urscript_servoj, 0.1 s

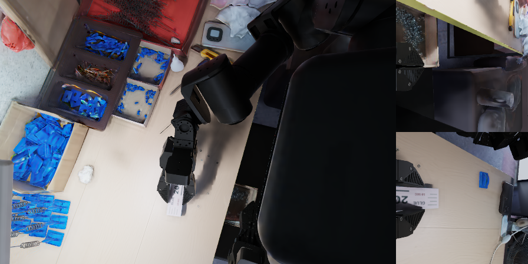R joints -5 -33 50 -133 13 49 57, 226 74 30, -8 68 -73, 99 13 1, 36. L joints 41 54 -30 -112 -10 -16 -31, 11 50 -55, -4 -85 -53, -100 5 0, 2. Camera 178 30 772, 5 -18 -98, -97 -25 0
servoj([-0.0957, -0.5844, 0.8708, -2.3168, 0.2320, 0.8486, 0.9866]) # right
rq_move(170) # right
servoj([0.7196, 0.9496, -0.5182, -1.9576, -0.1663, -0.2870, -0.5324]) # left
rq_move(250) # left

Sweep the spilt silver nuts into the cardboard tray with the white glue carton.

servoj([-0.0352, -0.6214, 0.8918, -2.3829, 0.2502, 0.8677, 0.9597]) # right
rq_move(197) # right
rq_move(255) # left
